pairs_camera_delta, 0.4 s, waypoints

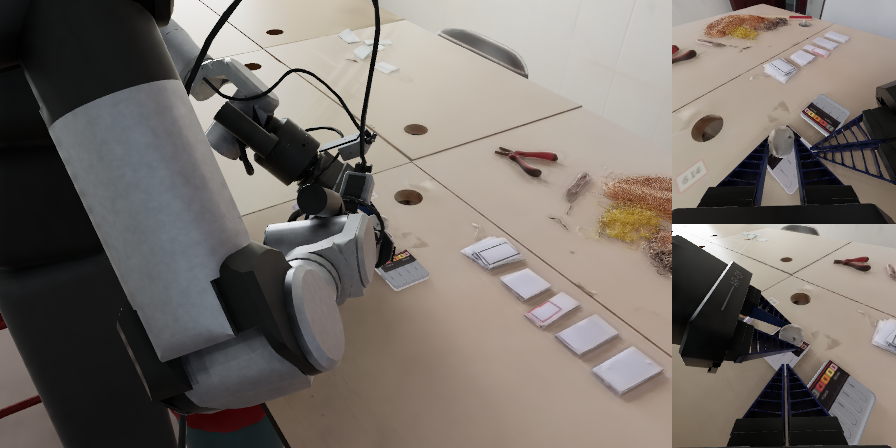R 45 35 965, 21 -4 98, 97 16 -20, 5. L 69 2 995, 80 58 17, -25 57 -78, 34. Camera 623, 0 -80 -60

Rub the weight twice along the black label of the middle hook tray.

R: position x=-2 y=+10 z=+0 rotation rx=-1.3 ry=-0.2 rz=+0.3 grip=-1 | L: position x=-6 y=+4 z=+8 rotation rx=-0.1 ry=-0.1 rz=+0.6 grip=-14
